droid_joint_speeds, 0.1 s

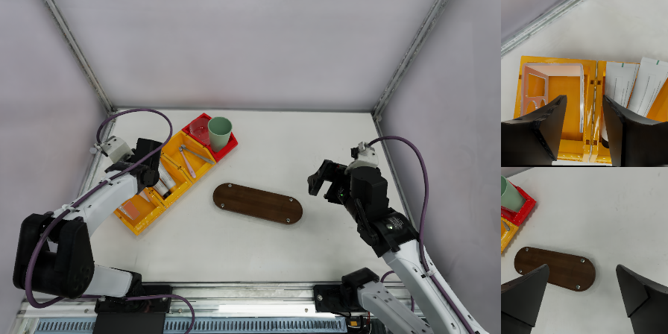R joints 20 44 42 -26 10 26, 269 -229 214, 88 12 -46, -3 -95 -32, 91. L joints -10 84 52 -29 -47 -51, 334 356 118, 47 66 -58, 81 -58 -1, 46. Camera -115 3 862, 55 -3 -83, -1 -100 3

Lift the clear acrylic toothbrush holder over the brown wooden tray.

[0.00, 0.00, 0.00, 0.00, 0.00, 0.00, 0.00, 0.00, 0.04, -0.09, 0.13, 0.00, 0.01, 0.50]
